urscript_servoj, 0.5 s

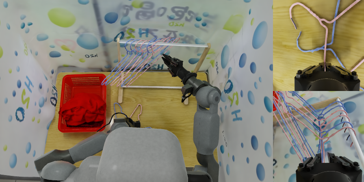R joints 129 -69 -144 106 -36 20 -52, 611 -133 358, 76 62 -21, 35 -10 93, 20. L joints 49 -62 28 -106 90 -24 57, 355 -23 12, 34 -32 -88, 1 94 -34, 4. Camera 12 -29 1352, 38 2 -93, 5 -100 0
servoj([2.2498, -1.2047, -2.5099, 1.8555, -0.6290, 0.3430, -0.9163]) # right
rq_move(199) # right
servoj([0.8544, -1.0757, 0.4891, -1.8448, 1.5739, -0.4211, 0.9981]) # left
rq_move(243) # left

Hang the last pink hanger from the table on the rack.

rq_move(197) # right
servoj([0.8389, -1.0738, 0.4481, -1.9322, 1.4750, -0.4451, 1.1076]) # left
rq_move(255) # left
